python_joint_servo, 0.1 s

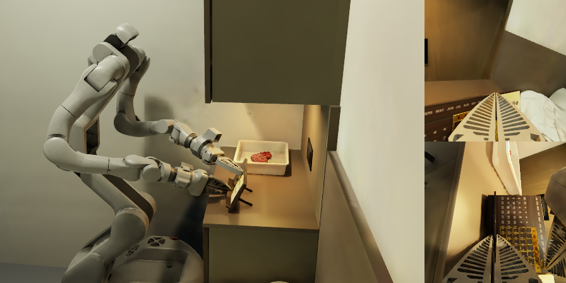R joints -93 -30 1 -126 -60 5 14, 449 -162 29, 84 37 -40, 42 1 91, 5. L joints 68 -7 36 -117 1 31 2, 496 -203 126, 79 -55 -26, -50 -83 25, 0. Camera 554 -1766 822, -10 93 -34, 99 10 0
right.servo_j([-1.617, -0.524, 0.010, -2.192, -1.046, 0.079, 0.240])
right.gripper.move(0.005)
left.servo_j([1.194, -0.116, 0.637, -2.046, 0.020, 0.535, 0.042])
left.gripper.move(0.000)

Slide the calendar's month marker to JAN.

right.servo_j([-1.617, -0.525, 0.010, -2.191, -1.044, 0.079, 0.243])
right.gripper.move(0.000)
left.servo_j([1.177, -0.097, 0.634, -2.039, -0.007, 0.527, 0.052])
